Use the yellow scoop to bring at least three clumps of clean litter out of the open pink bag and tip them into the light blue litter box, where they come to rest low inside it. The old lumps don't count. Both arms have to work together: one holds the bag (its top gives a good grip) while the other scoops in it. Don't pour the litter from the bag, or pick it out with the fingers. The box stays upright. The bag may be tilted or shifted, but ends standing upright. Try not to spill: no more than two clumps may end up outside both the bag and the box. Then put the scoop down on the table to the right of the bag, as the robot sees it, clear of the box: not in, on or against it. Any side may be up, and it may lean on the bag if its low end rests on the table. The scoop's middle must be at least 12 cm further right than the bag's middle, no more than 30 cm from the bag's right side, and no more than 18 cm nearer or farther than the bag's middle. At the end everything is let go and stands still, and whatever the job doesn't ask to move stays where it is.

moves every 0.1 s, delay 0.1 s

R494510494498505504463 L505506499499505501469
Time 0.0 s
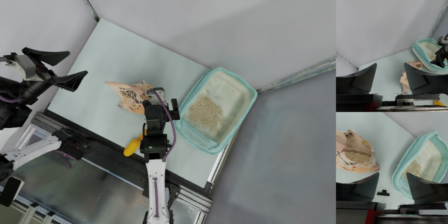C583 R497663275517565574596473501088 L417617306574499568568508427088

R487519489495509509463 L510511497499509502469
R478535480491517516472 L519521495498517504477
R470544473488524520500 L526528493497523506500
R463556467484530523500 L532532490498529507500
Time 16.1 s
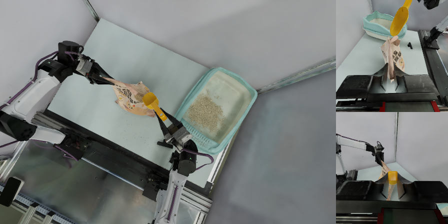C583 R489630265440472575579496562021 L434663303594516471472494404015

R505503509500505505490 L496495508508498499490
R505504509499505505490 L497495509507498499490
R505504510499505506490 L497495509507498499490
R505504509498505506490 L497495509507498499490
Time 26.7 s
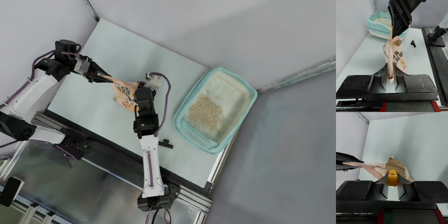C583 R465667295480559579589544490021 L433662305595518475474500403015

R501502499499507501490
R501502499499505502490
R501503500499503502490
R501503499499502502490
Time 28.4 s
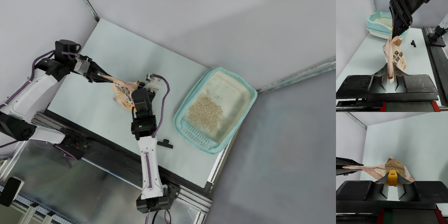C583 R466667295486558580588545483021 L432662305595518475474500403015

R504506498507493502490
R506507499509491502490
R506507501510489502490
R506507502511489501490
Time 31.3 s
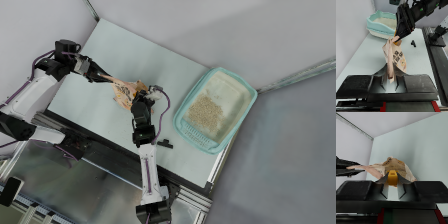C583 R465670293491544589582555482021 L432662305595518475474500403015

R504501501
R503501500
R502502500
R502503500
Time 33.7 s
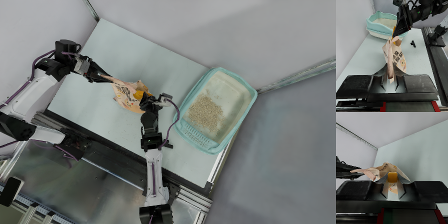C583 R473669292494526596577563487022 L433662305595518474473501404015

R497488494517483508490
R496489494517481506490 L499502501
R495490494517480504490 L499502502
R493492494518479502490 L499503503
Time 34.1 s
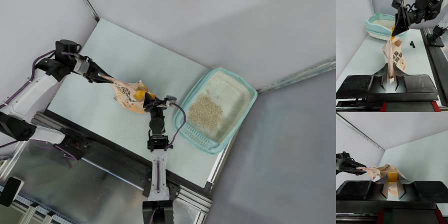C583 R476668291484512598575566505021 L433661304595517473472501404015

R492493493519478501490 L499503503
R492494492519478500490 L499503503
R492494491519478499490 L499503503
R493494491519478498490 L499503503
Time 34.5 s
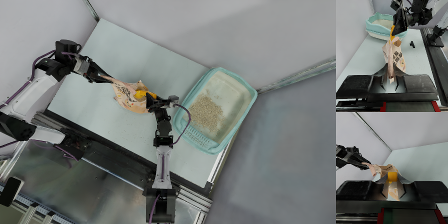C583 R476668292468495594573562528021 L433661304595517473473500404015

R495494490519479497490 L499502502
R496494490519479496490 L499502502
R497493490518479496490 L499503501500499501490
R499492491516479495490 L499503501500499501490
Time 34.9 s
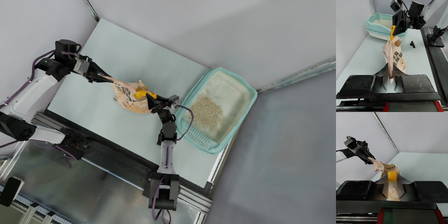C583 R476667291455482587570553547021 L433661305595517473473500404012

R502492493514479495490 L500502501500499501490
R504489494511480494490 L500502501
R506487494510480494490 L499502501
R508485493508483494490
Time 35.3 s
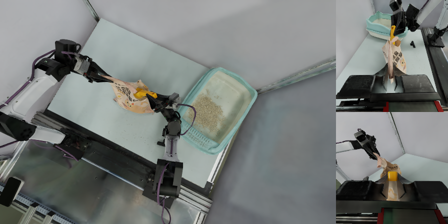C583 R475667292440475576564542564021 L433662305595517474474500404012

R508485493506484495490
R506487492504488497490 L500501499
R504489492502491499490 L499501498
R502491491501493500490 L499501498
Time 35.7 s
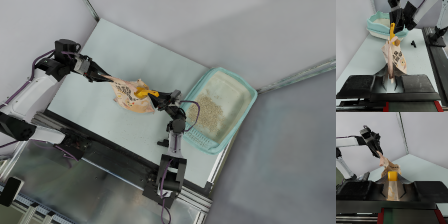C583 R477665292432474569560535572021 L433662306595518475474501403012

R502492492501493500490 L500502498
R501492492501493500490 L499501498
R501492492500493500490 L499501498
R500493492500494500490 L500501498
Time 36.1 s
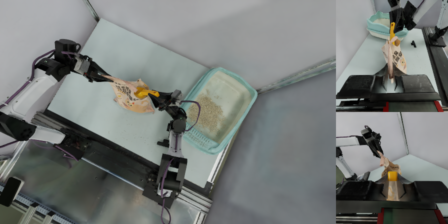C583 R478665292431473568559534573021 L433662306595518475474501403012

R499495493500495500490 L500501498
R497497495499496500490 L500501498
R495499496499497500490 L500501498
R493500497499497500490 L500501498
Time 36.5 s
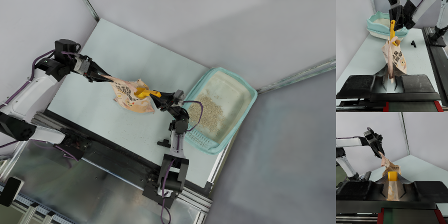C583 R480663291430472566557534575021 L433662306595518475474501403012

R493500497499497500490 L500501498
R494501497 L500501498
R494501497 L500501498
R494501497 L500501498
R494500497 L500501498
R494500497 L500501498
R495501498
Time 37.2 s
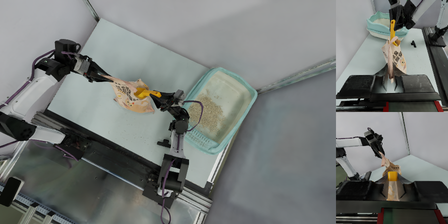C583 R480663291430472566557534575021 L433662306595518475474501403012

R495501498
R496500499
R496501499
R496500499
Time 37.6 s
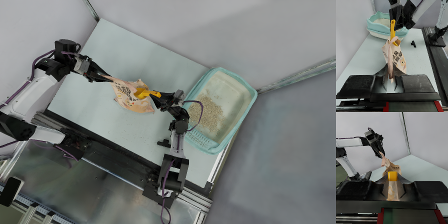C583 R479663291430472566556534575021 L433662306595518475474501403012

R497500500
R498500500
hold
R502498502
R505496503
R508491503501500500490
R510486503
R513480502503500500490
R516476501505500499490
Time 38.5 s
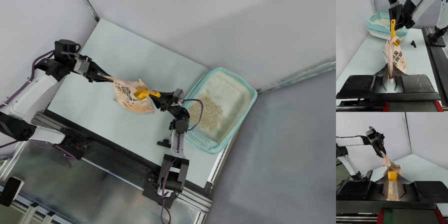C583 R479662291427474563554534577021 L433662305595518475474501403012

R515473498507499496490
R513471496509498494490
R511470495510497492490
R511469494510497491490
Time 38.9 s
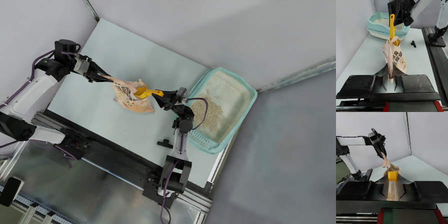C583 R483658291425474560554529579022 L433662305595518475474501403012

R512472491508503494490
R515475489505508497490
R518477486503514499490
R521477486503517500490
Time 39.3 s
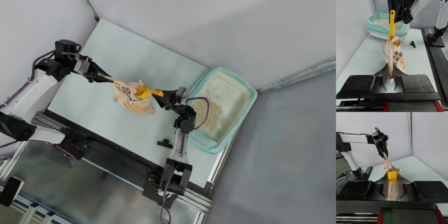C583 R483654289422476558553524581022 L433662305595517474473500404012

R523478487503520501490 L499501503
R525480490503521502490 L498502505
R526484490503522502490 L498502505
R526485490502522503490 L498502505
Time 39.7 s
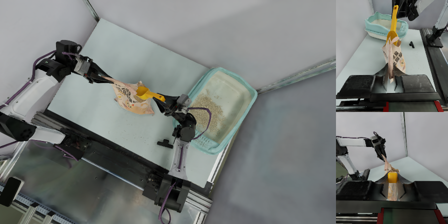C583 R485650284430476567563524574022 L433661304595517473472499404012

R528484488503521501490 L498502505
R529483487503519501490 L499501504
R533479483508515497490 L501500503
R537476479511511493490 L501500502
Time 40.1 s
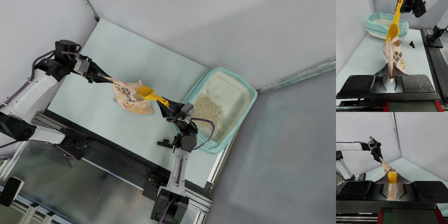C583 R491646279440475576572524565021 L433662304595517474474498404012

R535476478514505490490 L501500502
R527477477516499487490 L501500502
R513480482514497489490 L501500502
R503484488511497493490 L501500502
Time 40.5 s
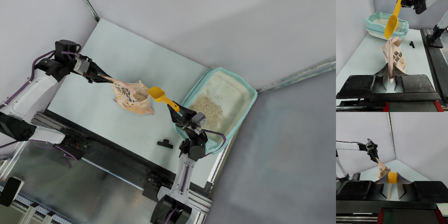C583 R502642274442473577577514562021 L433662304595517474474498404012

R499488495508498496490 L501500502
R501490498506500498490 L501500502
R503492500505501499490 L501500502
R503491501504502500490 L501500502
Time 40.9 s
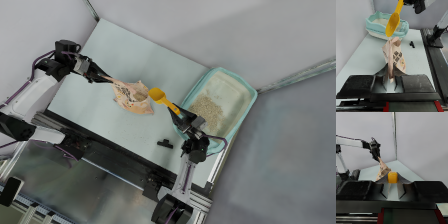C583 R501640272438472574575507566021 L433662304595517474474498404012

R503492501504502500490 L501500502
R504494501502502500490 L501500502
R504496501 L501500502
R504497501 L501500502
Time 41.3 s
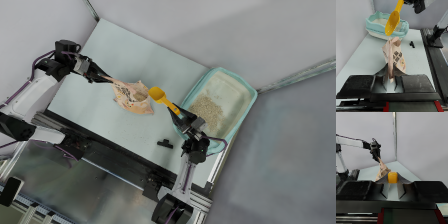C583 R501639271438471573575504566021 L433662304595517474474498404011

R503499501
R502499501
R502499501
hold
